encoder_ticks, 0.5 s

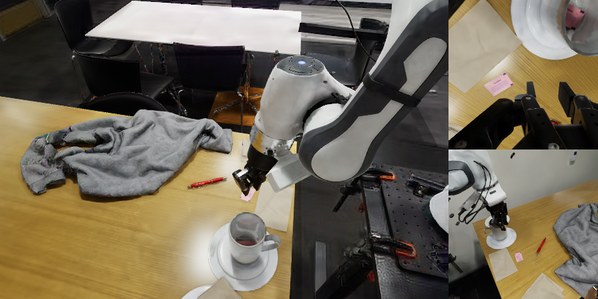R joints 5 20 -1 -144 10 173 39, 499 34 161, 15 5 -99, 69 71 14, 32. Camera 477 406 696, 16 -67 -73, -97 -23 -1
2107,2272,2041,410,2156,4012,2488,32

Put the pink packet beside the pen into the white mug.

1995,2521,2047,598,2012,3974,2200,37
